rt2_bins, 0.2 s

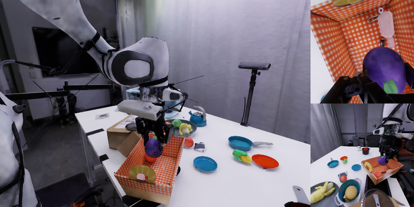R 382 -10 160, -2 4 -100, -32 94 5, 57. Camera 117 -400 446, 56 78 -27, 80 -59 -4

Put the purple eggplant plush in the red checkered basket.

0 119 120 113 126 127 128 206
